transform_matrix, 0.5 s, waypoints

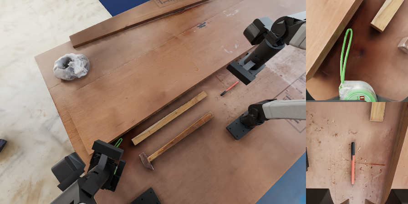R 177 -395 93, 0 -1 -100, 100 6 0, 28. L 167 308 10, 21 -27 -94, -82 -57 -2, 61. Camera 120 132 584, 31 -21 -93, -56 -83 0
right matrix: -0.059 0.998 -0.003 0.177 0.998 0.059 -0.006 -0.395 -0.005 -0.004 -1.000 0.093; gripper: 0.028
left matrix: 0.527 -0.823 0.210 0.167 -0.779 -0.567 -0.266 0.308 0.338 -0.024 -0.941 0.010; gripper: 0.061

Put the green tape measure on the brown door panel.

right matrix: -0.056 0.998 0.001 0.177 0.998 0.056 -0.006 -0.395 -0.006 0.001 -1.000 0.093; gripper: 0.030
left matrix: 0.520 -0.832 0.193 0.158 -0.786 -0.554 -0.272 0.308 0.333 -0.010 -0.943 0.001; gripper: 0.021
